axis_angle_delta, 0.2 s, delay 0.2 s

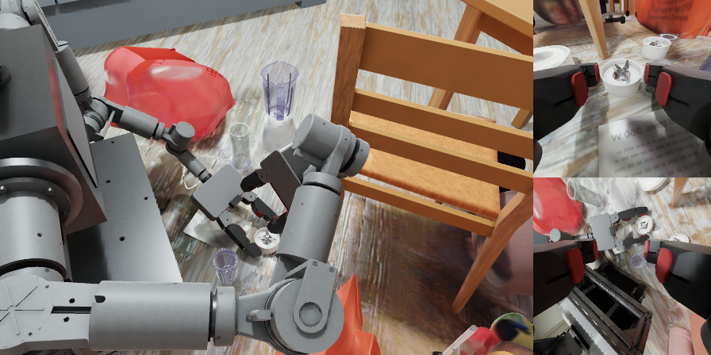R 434 -90 341, -14 52 -84, 23 -81 -53, 106. L 484 -20 30, 42 -79 -45, -90 -44 -6, 106. Camera 190 -667 1179, 27 60 -76, 91 -41 0

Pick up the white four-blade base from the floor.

right position: -0.2 0.0 -0.3; rotation: -0.08 0.69 0.72 0.2
left position: -0.6 1.4 2.0; rotation: 0.23 0.52 0.82 0.1
